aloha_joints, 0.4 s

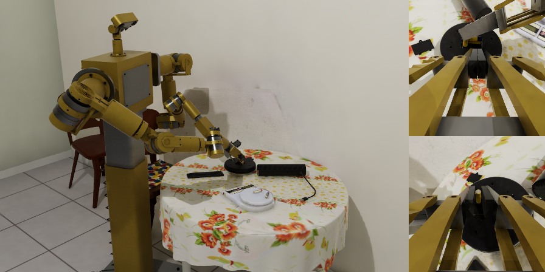R joints -40 101 51 -31 71 42 -36, 457 238 70, 12 82 -56, 84 -38 -39, 11. L joints 83 93 -32 -122 38 103 -54, 393 229 75, 71 -11 -69, -7 -99 8, 1. Camera 929 -1620 875, -32 88 -34, 94 34 0
[1.447, 1.618, -0.558, -2.125, 0.658, 1.802, -0.951, 0.01, -0.693, 1.757, 0.898, -0.542, 1.241, 0.735, -0.632, 0.12]

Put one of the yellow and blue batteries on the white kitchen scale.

[1.447, 1.618, -0.558, -2.125, 0.658, 1.802, -0.951, 0.00, -0.693, 1.757, 0.898, -0.542, 1.241, 0.735, -0.632, 0.00]
